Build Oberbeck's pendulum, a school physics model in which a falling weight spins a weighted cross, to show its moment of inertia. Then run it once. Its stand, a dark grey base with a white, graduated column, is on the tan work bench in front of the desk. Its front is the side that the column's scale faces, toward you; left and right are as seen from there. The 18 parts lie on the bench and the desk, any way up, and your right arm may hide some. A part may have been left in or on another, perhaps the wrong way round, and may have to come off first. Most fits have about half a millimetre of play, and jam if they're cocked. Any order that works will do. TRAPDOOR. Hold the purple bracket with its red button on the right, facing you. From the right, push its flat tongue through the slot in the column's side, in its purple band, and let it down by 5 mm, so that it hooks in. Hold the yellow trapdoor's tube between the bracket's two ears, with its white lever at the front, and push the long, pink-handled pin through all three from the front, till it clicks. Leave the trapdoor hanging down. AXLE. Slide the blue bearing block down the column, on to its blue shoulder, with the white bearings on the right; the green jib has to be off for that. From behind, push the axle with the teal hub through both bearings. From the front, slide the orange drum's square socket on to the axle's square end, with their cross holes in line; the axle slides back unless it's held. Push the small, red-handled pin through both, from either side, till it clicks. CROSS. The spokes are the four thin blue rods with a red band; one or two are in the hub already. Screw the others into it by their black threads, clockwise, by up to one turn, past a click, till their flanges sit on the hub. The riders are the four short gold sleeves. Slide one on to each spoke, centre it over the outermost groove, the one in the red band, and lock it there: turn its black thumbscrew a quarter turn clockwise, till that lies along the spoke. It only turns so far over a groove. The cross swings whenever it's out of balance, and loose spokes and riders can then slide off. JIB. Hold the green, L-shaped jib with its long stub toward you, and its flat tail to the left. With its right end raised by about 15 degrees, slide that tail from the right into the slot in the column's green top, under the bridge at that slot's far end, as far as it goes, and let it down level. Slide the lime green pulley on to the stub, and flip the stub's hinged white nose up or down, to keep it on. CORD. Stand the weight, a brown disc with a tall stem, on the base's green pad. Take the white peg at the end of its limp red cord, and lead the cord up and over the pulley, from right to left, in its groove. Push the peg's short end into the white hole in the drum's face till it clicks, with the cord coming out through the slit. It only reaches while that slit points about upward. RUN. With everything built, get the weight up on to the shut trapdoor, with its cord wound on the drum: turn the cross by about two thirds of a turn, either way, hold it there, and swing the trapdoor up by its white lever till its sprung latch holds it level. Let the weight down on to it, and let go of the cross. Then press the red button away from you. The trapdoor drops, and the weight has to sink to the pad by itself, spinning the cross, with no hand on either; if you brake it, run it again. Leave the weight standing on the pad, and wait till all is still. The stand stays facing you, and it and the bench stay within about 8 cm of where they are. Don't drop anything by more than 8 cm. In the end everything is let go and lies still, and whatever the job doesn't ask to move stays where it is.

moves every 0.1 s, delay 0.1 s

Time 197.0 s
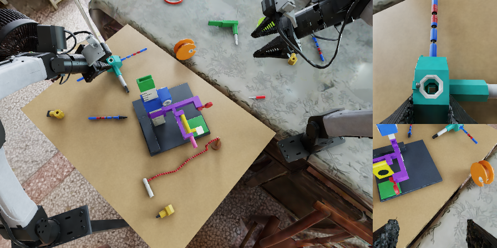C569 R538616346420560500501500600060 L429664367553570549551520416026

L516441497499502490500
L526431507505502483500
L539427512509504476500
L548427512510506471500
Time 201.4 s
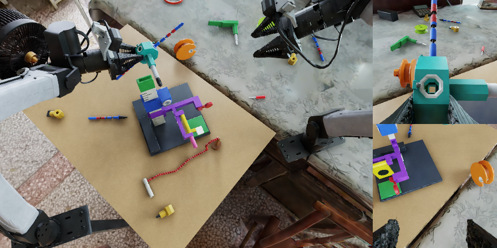C569 R538616346420560500501500600060 L465632353590525537538498408026

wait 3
L501502498
L501502495
L502501493
L502499492
L501494495
L500491498
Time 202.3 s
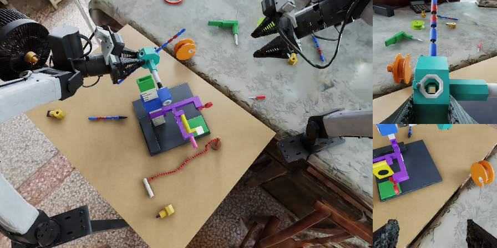C569 R538616346420560500501500600060 L467635350590526534537495407026

L499487500503499499500
L498487501503499499500
L498487501503499499500
L498487501503499499500
L498487501503499499500
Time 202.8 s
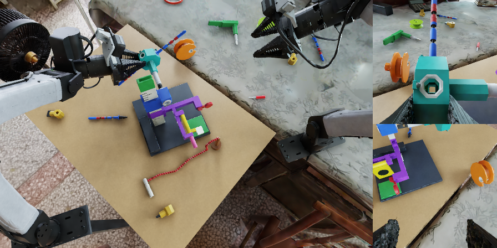C569 R538616346420560500501500600060 L467635350590526535537495407026

L499489500503499500500
L499493501
L499498501
L499502501
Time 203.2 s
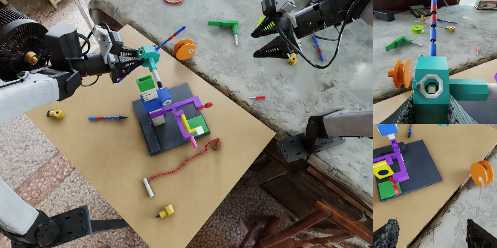C569 R538616346420560500501500600060 L467631350590524535537498407026

L499503502
L499503502
L499503501
L499503501
L499503501
L499503501
L499503500
